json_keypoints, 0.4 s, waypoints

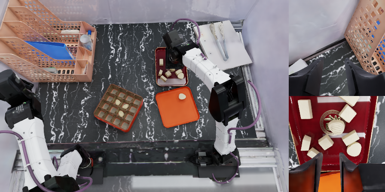R 436 -121 78, 41 -3 -91, -2 -100 2, 29. L 259 518 245, 47 78 -42, 88 -46 13, 40. Camera -10 23 894, 34 0 -94, -1 -100 -1
{"right": {"points": [387.2, -117.1, 187.4, 436.9, -96.2, 77.4, 435.9, -145.4, 78.6]}, "left": {"points": [202.5, 424.8, 295.5, 285.2, 504.3, 249.3, 232.9, 531.8, 241.5]}}

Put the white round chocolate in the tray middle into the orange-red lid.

{"right": {"points": [410.2, -130.6, 176.1, 468.5, -106.7, 71.1, 468.6, -155.7, 71.4]}, "left": {"points": [202.6, 424.9, 295.6, 285.5, 504.3, 249.4, 232.7, 532.1, 241.6]}}
